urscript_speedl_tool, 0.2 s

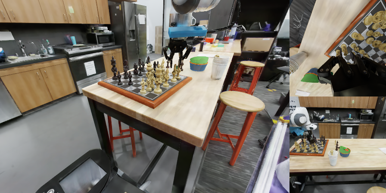R 148 167 615, 2 100 8, -100 2 -2, 37. Camera 273, -1 49 87, 100 2 0

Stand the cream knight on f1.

speedl(in_tool([-0.004, 0.002, -0.125, 0.00, 0.05, 0.19]), a=5)
rq_move(147)
